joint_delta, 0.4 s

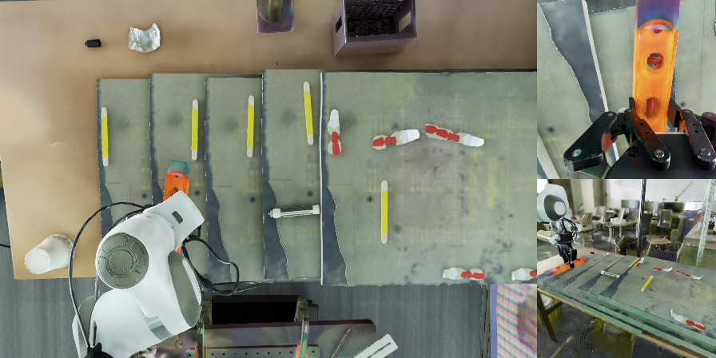R joints 12 10 9 -137 -3 147 31, 468 188 95, 0 0 -100, 12 99 0, 44. Camera 614 9 1046, -6 -1 -100, 2 -100 1

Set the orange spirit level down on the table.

R523542505553488488530461
